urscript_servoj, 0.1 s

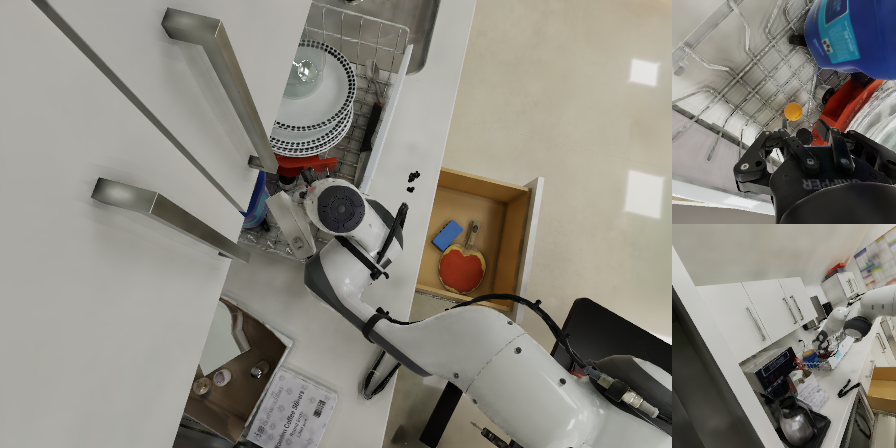R joints 5 70 -28 -54 21 138 104, 844 -179 75, 28 -20 -94, 81 -47 34, 56. Camera 688 9 938, 10 -18 -98, -87 -50 0
servoj([0.0815, 1.2202, -0.4928, -0.9361, 0.3688, 2.4032, 1.8166])
rq_move(92)

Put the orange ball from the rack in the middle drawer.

servoj([0.0582, 1.2262, -0.4628, -0.9233, 0.3827, 2.4313, 1.7952])
rq_move(91)
